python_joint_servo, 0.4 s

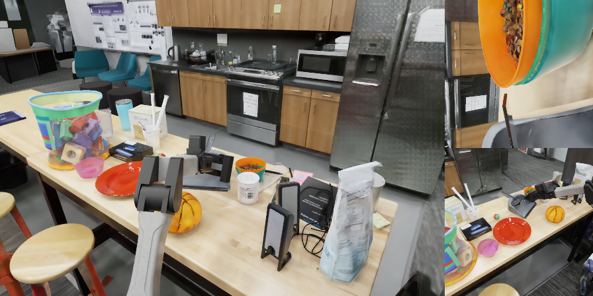R joints 19 133 108 -4 24 98, 642 183 73, 89 -14 -44, -45 -1 -89, 2. Camera -201 -324 612, 79 44 -44, 47 -88 -3
arm.servo_j([0.324, 2.326, 1.886, -0.064, 0.426, 1.710])
arm.gripper.move(0.002)

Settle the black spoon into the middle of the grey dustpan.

arm.servo_j([0.322, 2.381, 1.891, -0.023, 0.424, 1.708])
arm.gripper.move(0.000)
